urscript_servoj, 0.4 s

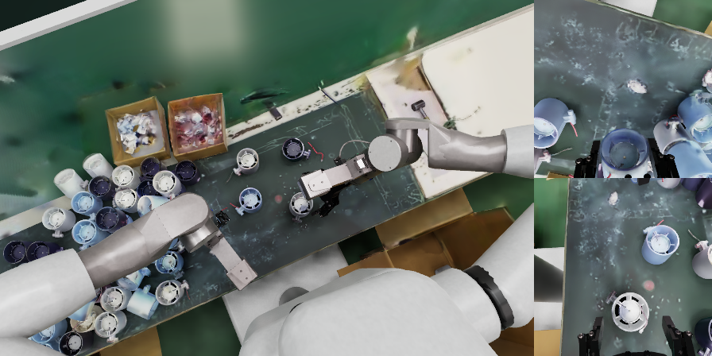R joints 83 74 -113 -128 40 27 31, 262 -113 105, 3 56 -83, 100 -4 1, 70. L joints -108 39 127 -124 2 6 -62, 284 130 104, 3 2 -100, -27 96 2, 56. Camera 152 48 983, 21 -9 -97, -40 -91 0
servoj([1.4511, 1.2923, -1.9656, -2.2383, 0.6946, 0.4747, 0.5391]) # right
rq_move(2) # right
servoj([-1.8894, 0.6773, 2.2146, -2.1626, 0.0270, 0.0986, -1.0823]) # left
rq_move(53) # left

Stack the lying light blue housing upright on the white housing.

servoj([1.4309, 1.3137, -1.9680, -2.2212, 0.7081, 0.3923, 0.5368]) # right
servoj([-1.9013, 0.7268, 2.1812, -2.1229, -0.1139, 0.0563, -1.0420]) # left
rq_move(108) # left
